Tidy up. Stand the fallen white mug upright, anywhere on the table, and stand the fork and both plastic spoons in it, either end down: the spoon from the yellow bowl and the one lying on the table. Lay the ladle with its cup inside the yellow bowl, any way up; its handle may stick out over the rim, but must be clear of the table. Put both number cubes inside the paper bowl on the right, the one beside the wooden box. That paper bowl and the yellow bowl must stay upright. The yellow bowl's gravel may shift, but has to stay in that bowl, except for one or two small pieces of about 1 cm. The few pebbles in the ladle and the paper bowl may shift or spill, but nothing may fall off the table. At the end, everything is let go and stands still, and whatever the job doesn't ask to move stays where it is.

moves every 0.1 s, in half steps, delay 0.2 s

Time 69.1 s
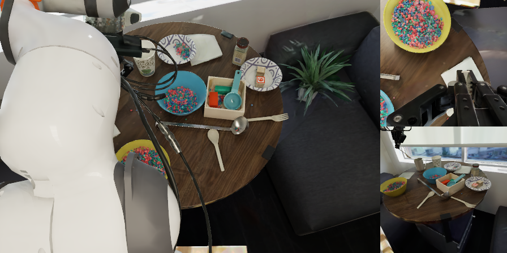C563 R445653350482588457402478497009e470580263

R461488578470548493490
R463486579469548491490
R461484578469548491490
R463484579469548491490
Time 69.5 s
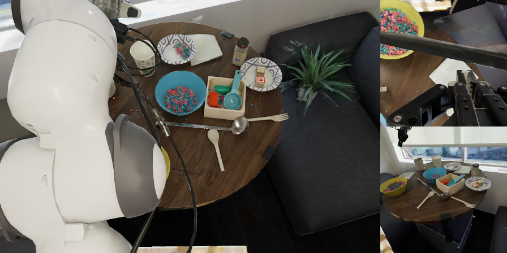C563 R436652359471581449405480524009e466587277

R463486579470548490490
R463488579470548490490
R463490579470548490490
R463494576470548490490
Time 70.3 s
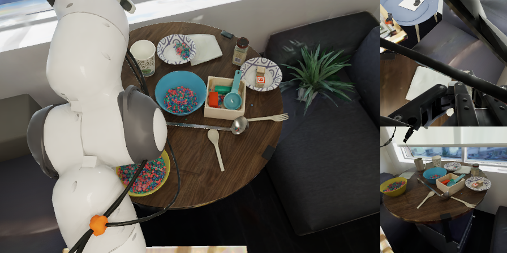C563 R420651376448565445425496566009e465605299

R489500537497508492490
R490500535499506493490
R493504532500504494490
R496512533500504494490
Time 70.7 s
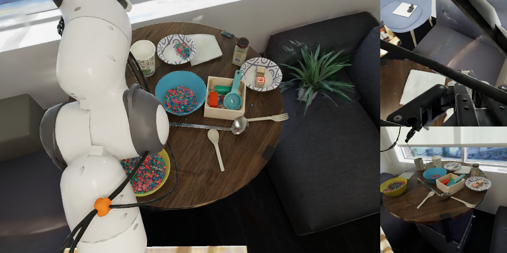C563 R416651380446564445428499569009e465612304

R503532531500504494490
R508548528500504494490
R514564526500504494490
R517574526503504494490
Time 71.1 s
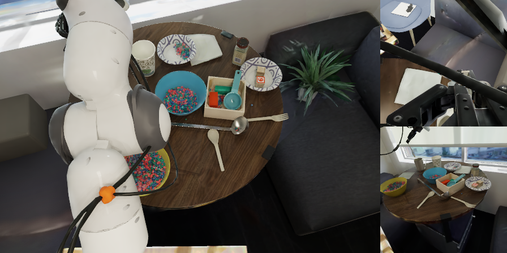C563 R415655383446564444428500569009e465617307

R517582528504504496490
R520582526507504496490
R521566521507504496490e503494497
R521556518507504493490
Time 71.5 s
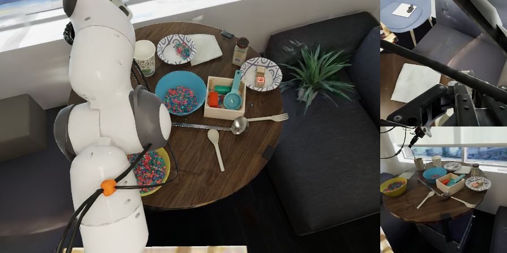C563 R415666385446562443428501570009e465621309

R518546516507502493490
R518542516507502493490
R517540514506502494490
R517534514507502496490
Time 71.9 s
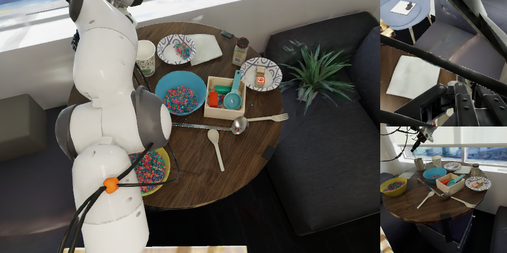C563 R416673386446562443428501570009e465622310

R517532514507502496490
R517528514509502494490
R517528514507504493490
R518528513507504493490
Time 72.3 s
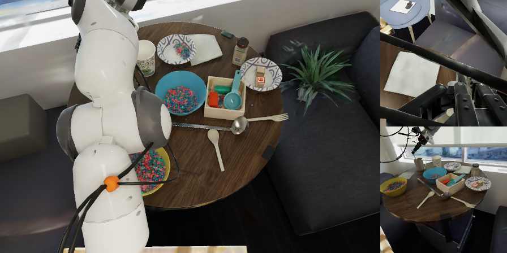C563 R417676386446562444428501570009e465623310

R517524511507502493490
R516520510506502494490
R516516510507502493490
R514514511507502493490
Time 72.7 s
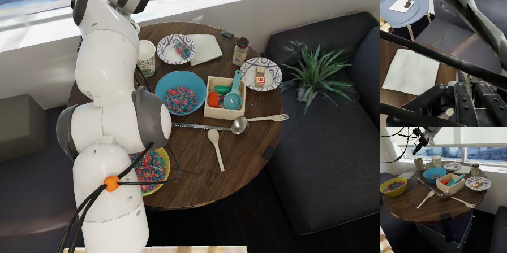C563 R417678386445562444429501570009e465623310

R514512511507502493490
R514512511507502493520
R510508507506502494520
R507502501503500497520
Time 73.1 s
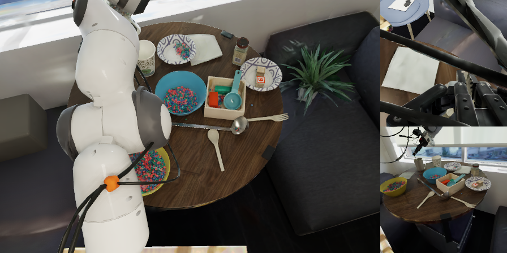C563 R418680388446564445429501570009e465623310

R504498499501500499512
R500494497
R500494497
R500494497
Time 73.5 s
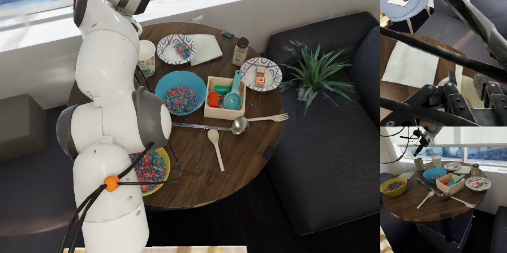C563 R419681388447565446429501571029e465623310

hold
hold
hold
hold
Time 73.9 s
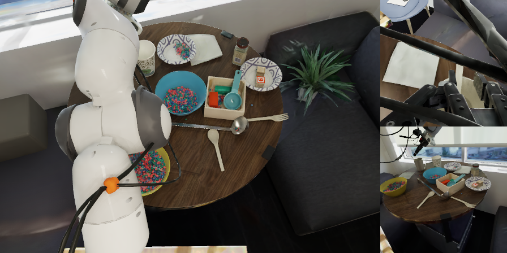C563 R419680388447565446429500571029e465622310

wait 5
R500490503
R501480504
R506456506
R510434507
R531430494504496499500
R551436480510494499500
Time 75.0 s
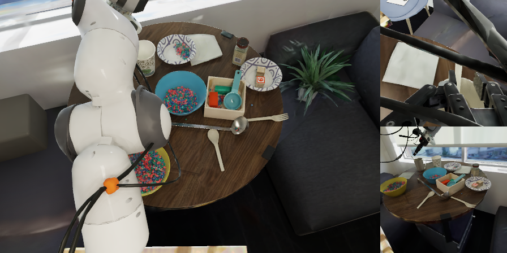C563 R419677389447566447429499570029e465620309

R572462462516488496526
R585484447520484497526
R587504437523484497524
R582516430525486497515
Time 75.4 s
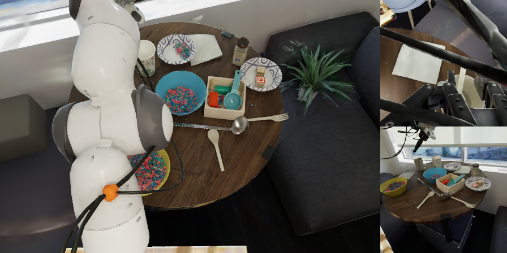C563 R428671387451572450425495566040e466613305

R581520425527486499507
R580520421527484499500
R558512434518488502500
R557512435520490500500
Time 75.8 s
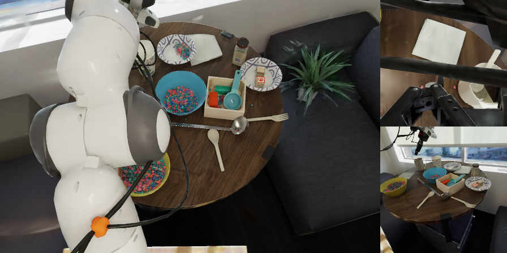C563 R440674381458580457419488558056e466600295

R563516438523490500500
R572520437527486499500
R557512447520490500500
R558510445521490502500
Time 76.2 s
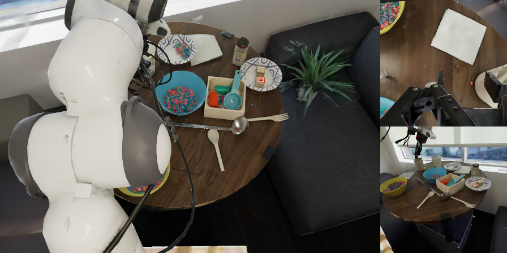C563 R450677374462585463415484550056e468590284

R562510447523490500500
R572516442527488499500
R557510452523490500500
R558508448523490500500
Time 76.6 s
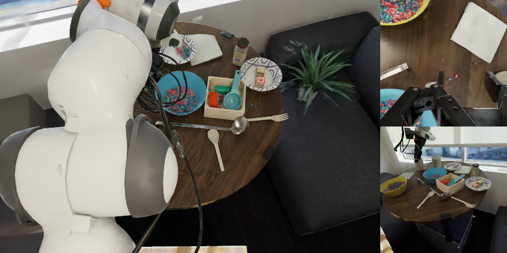C563 R460680367465589470412480542056e471584274

R562508449524488499500
R574512447527486496500
R557508455521490499500
R560508452520490497500
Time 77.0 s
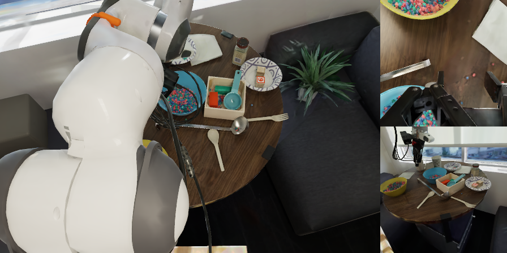C563 R470683361469593478408477533056e475580264

R565508452521488496500
R579512449524486493500
R564508459520490497500
R567506456521488496500
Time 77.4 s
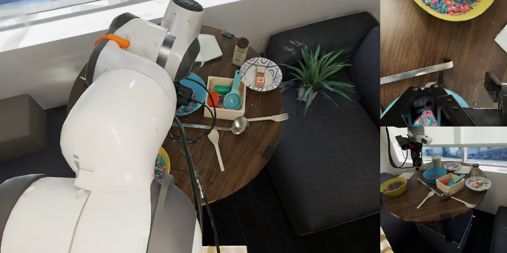C563 R479686355474595485405478523056e478577254

R571508455521486493500
R581510451524484490500
R564506459520490494500
R564506456520490494500
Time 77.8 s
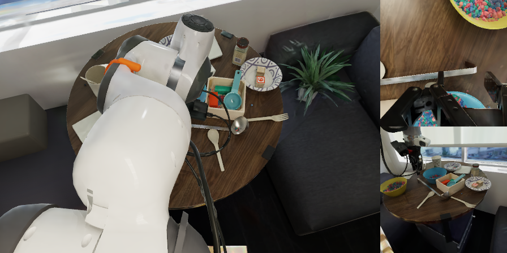C563 R489689349480598492403481512056e481576245

R571506455521488493500
R581510451523486492500
R567506459518490496500
R568506458520488494500
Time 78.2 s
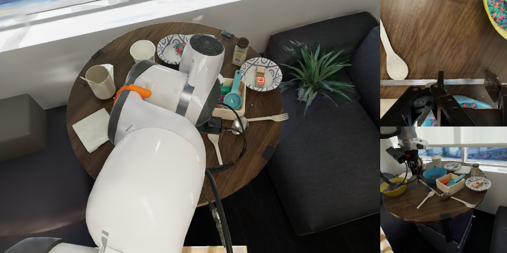C563 R498692343485599500401485503056e484575236

R572506457521486493500e502506434
R584510451525486492500e500508429
R569506459520490494500
R565504461520490494500
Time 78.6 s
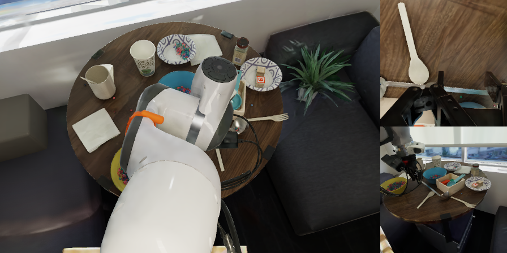C563 R507695337489599508401490493056e485576229

R560502466517490494500
R560502469517492494500
R555502471514494494500
R550500473513496496500
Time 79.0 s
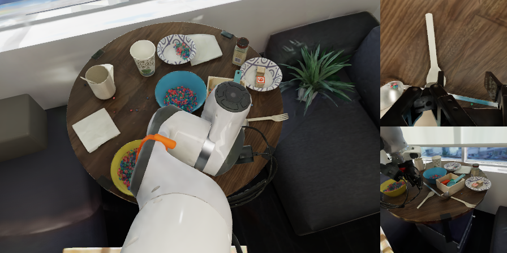C563 R515697332492598516401494485056e485577222

R541498479510498499500
R538496482510500499500
R537494486507500499500
R537494486507500499500
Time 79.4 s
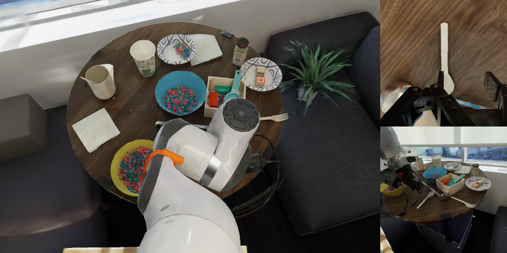C563 R519698329493598520402497481056e486577219

R537494486507500499500
R538496485507500499500
R537496486507502499500
R531494489
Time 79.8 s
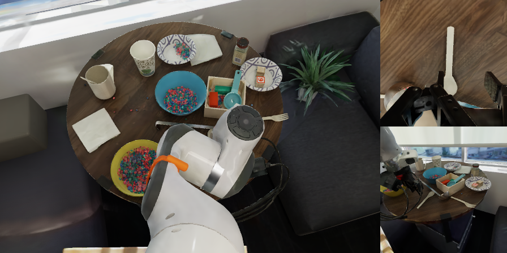C563 R521699328494597523402499478056e486578217

R525492492
R524492493
R523492494
R520492494
